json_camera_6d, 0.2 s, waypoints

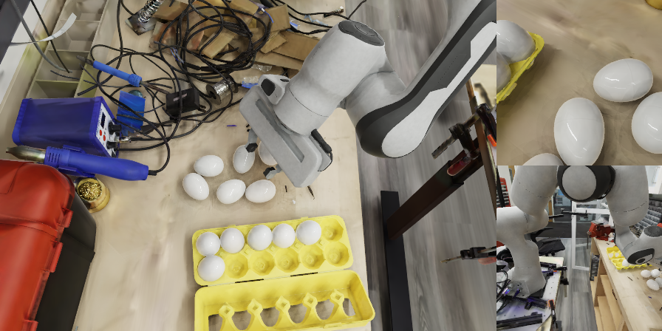R 24 -12 689, -50 63 59, -53 -76 37, 52. Camera 711, 1 -45 -89
{"arm": {"position": [0.024, -0.012, 0.689], "rotation": [-0.687, 0.124, -0.716, -0.527, -0.763, 0.374], "gripper": 0.052}}

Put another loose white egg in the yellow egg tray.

{"arm": {"position": [0.020, -0.009, 0.693], "rotation": [-0.686, 0.132, -0.715, -0.538, -0.753, 0.377], "gripper": 0.052}}
